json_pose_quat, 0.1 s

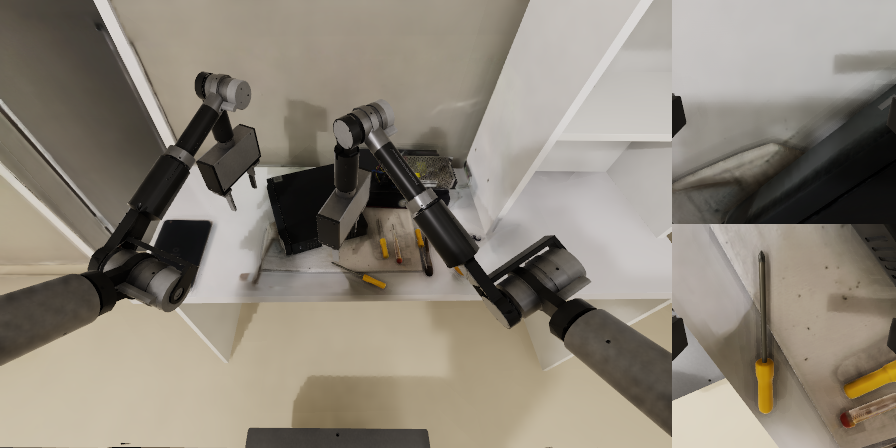R 575 -15 94, 0 -1 -100, 90 -44 1, 82. L 727 246 88, 0 0 -100, 90 -43 0, 82. Base. Camera 146 -1 684, 63 1 -78, 1 -100 0
{"right": {"position": [0.575, -0.015, 0.094], "rotation": [0.003, 0.848, 0.530, 0.000], "gripper": 0.082}, "left": {"position": [0.727, 0.246, 0.088], "rotation": [0.001, 0.845, 0.535, -0.001], "gripper": 0.082}, "base": [0.000, 0.000, 0.000]}

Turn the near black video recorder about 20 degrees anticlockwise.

{"right": {"position": [0.575, -0.016, 0.094], "rotation": [0.004, 0.848, 0.529, 0.000]}, "base": [0.009, -0.004, 0.000]}
